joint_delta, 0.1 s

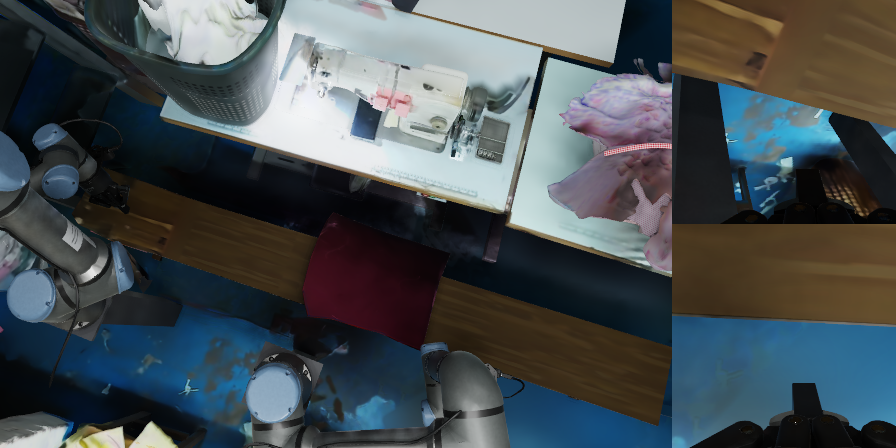R joints -152 -160 -109 11 100 -68, 185 -832 459, 25 -12 -96, 9 -99 14, 0. L joints -46 -109 -143 -45 83 18, 274 322 683, -25 -41 -88, 48 -84 26, 0. Camera 170 -370 2155, 19 7 -98, 36 -93 0

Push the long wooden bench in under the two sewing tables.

L368422518617519394500
